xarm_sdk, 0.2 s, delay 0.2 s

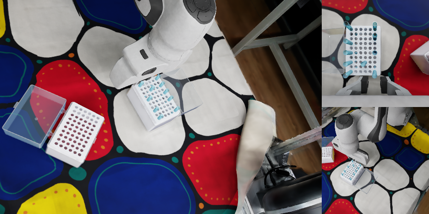R 459 12 87, 0 0 -100, 15 -99 0, 21. Camera 731 -380 761, -23 50 -83, 39 83 40
arm.set_servo_cartesian([458.7, 12.5, 86.8, 179.9, 0.1, 8.4])
arm.set_gripper_position(229)

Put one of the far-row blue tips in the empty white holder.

arm.set_servo_cartesian([464.1, 13.0, 73.4, 179.9, -0.2, 8.3])
arm.set_gripper_position(237)
